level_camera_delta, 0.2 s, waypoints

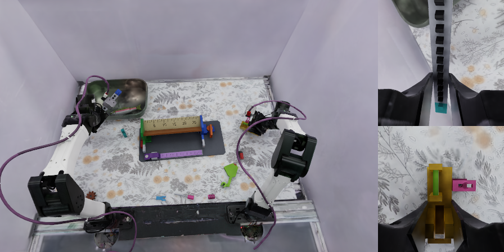R 324 917 498, -56 72 40, 44 -15 88, 33. L -427 794 447, -26 79 55, 76 52 -39, 22. Camera 966, 1 88 48, 100 -1 0

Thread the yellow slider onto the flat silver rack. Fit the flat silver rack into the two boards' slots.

R495512492499498504467 L539485520515520517478
